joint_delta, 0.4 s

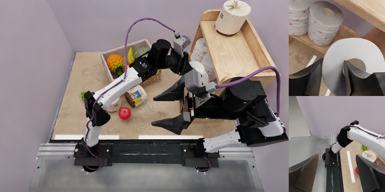R joints 91 66 112 -47 4 -1, 17 -22 545, 6 100 -2, 100 -6 0, 70. L joints -51 116 125 -23 19 -16, 315 -195 370, 31 -92 -24, -86 -38 35, 35. Camera -159 8 945, 48 0 -88, 0 -100 0

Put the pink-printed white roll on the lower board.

R500500500500500500499 L476579583520497494465
